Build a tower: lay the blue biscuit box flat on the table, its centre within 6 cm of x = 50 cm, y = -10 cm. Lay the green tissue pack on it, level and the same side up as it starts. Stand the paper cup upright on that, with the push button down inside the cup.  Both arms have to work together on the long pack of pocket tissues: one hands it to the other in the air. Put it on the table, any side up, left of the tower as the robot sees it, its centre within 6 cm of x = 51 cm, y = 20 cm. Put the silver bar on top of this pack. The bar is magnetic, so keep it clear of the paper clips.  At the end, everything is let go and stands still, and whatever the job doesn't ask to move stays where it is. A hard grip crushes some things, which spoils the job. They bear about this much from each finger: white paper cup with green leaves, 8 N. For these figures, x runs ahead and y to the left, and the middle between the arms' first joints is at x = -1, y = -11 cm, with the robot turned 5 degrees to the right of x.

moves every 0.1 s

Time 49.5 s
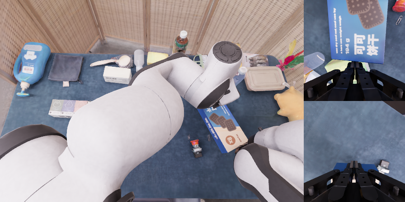C568 R584670270498600503413500450001e563535179 L559670322518598506410518460001e470562242

R471490508500493500499 L462492476498493497499
R469489509500492500499 L461492477499492497499
R464489511500490500499 L455492478499491496499
R459489514500490500499 L451492480499490496499
R457489516500490500499 L448493482499490496499
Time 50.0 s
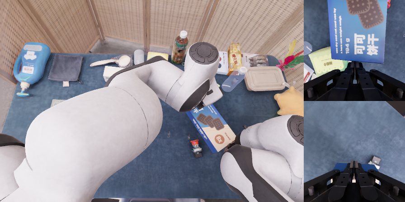C568 R575670271499600503418500442001e562535179 L546669321517598507414518451001e464556238

R458489517500490501499 L449493483500490497499
R458490520500491501499 L450493485500491497499
R458491523500491501499 L450494486501491497499
R460493524499491501499 L453495488501491497499
R459495527499491501499 L453496490501492497499
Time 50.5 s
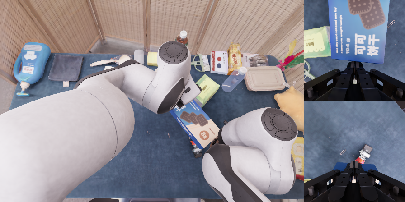C568 R561668276498600504426501433001e560535180 L527668322516598508421518441001e457550234

R458497529498491501499 L453497492501492497499
R460499529498492500499 L456497493501493497499
R459500532498492500499 L457498496501494497499
R458501534498492500499 L457498499501494497499
R460501533498493501499 L461499499501495497499
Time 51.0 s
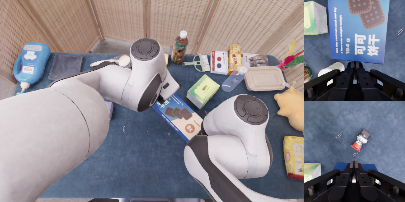C568 R547668284498600504434502425001e558535188 L508668326515598510429517432001e451547232

R459502535498493501499 L461499501501495496499
R458503536498493501499 L461500502502494496499
R460503534498494500499 L464500502502495497499
R458505535498494500499 L463502502502495497499
R457506535498494500499 L462503503502495497499
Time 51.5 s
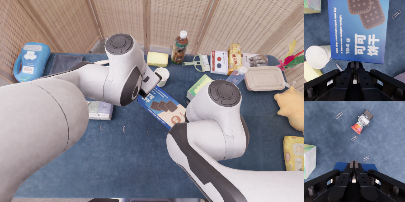C568 R535669294497600504441501420001e555537199 L492670332514598511435518426001e447546233

R460507533498494500499 L466503502502495497499
R463517529498495500499 L471514499502496497499
R467525524498496499499 L477523497501498497499
R471530520498497499499 L482529495501499497499
R475530518 L488532494
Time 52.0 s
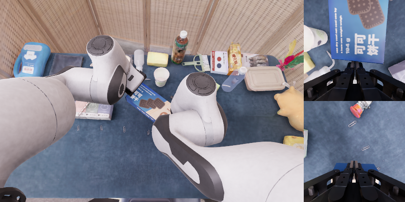C568 R525676299496600501445499417001e552541209 L480675334514598512439518423001e445548235

R480528516 L493530493502500497499
R483523515 L497525493502501497499
R485518514 L500520492502501497499
R486514513 L501515492
R487508513 L502510492
